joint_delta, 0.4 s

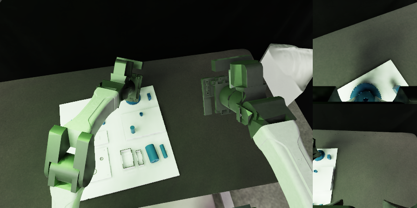R joints 1 73 71 -42 0 0, 334 -249 220, 72 1 -69, 0 -100 0, 74. L joints -26 138 114 -25 0 0, 531 -4 31, 58 -28 -76, -43 -90 0, 30. Camera 14 -4 827, 50 -9 -86, -19 -98 0

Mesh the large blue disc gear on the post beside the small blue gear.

L500490528461500500470
